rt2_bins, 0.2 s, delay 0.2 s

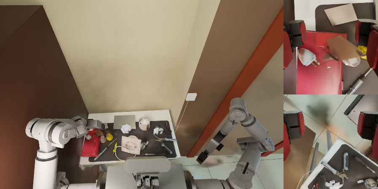R 252 -432 207, -6 5 -100, -61 79 8, 106. L 537 380 111, 40 0 -91, -5 -100 -2, 106. Camera -114 32 1259, 66 -3 -75, -3 -100 1

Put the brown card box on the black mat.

0 128 128 128 128 128 128 0 128 128 120 128 129 128 1
